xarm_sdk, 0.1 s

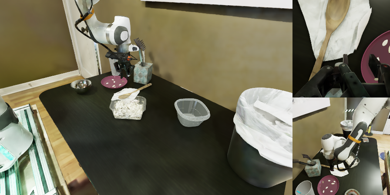R 593 223 99, 1 -2 -100, -45 89 -2, 40. Camera 137 -496 519, 56 61 -56, 76 -65 5
arm.set_servo_cartesian([593.3, 222.9, 99.0, -179.0, 0.0, -153.0])
arm.set_gripper_position(387)

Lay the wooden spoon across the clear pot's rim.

arm.set_servo_cartesian([628.8, 206.9, 95.1, -180.0, -0.4, -159.3])
arm.set_gripper_position(389)
